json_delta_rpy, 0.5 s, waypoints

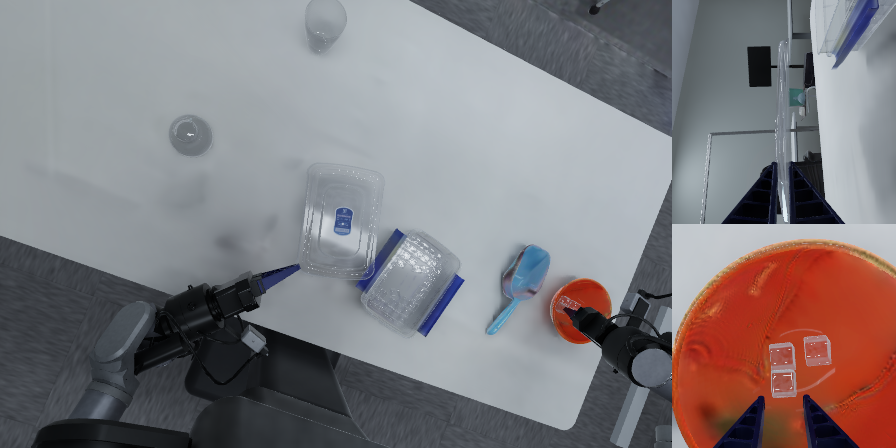R 336 -560 52, 27 -7 -96, -24 -97 0, 27. L 201 93 135, 68 -73 0, 0 0 -100, 10. Camera 278 172 852, 4 -16 -99, 39 -91 16

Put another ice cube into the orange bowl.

{"right": {"position": {"x": -24.2, "y": 79.3, "z": 56.4}, "rotation": {"roll": -0.3, "pitch": 1.5, "yaw": 8.7}, "grip": 0.26}, "left": {"position": {"x": 0.4, "y": -0.2, "z": 0.6}, "grip": 0.00}}
